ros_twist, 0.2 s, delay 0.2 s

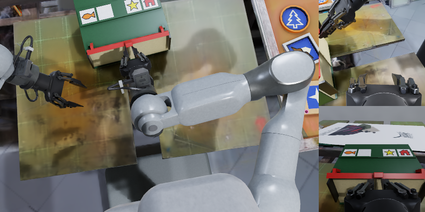R 549 22 180, 84 10 -53, 11 -99 0, 19. L 426 190 159, -20 -61 -76, -95 31 0, 60. Camera 112 5 1153, 24 -4 -97, -18 -98 0

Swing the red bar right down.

right_twist: {linear: {x: -0.006, y: -0.001, z: -0.013}, angular: {x: 0.04, y: -0.05, z: 0.00}}
right_gripper: {position: 0.018}
left_twist: {linear: {x: 0.000, y: 0.000, z: 0.000}, angular: {x: 0.00, y: 0.00, z: 0.00}}
left_gripper: {position: 0.060}
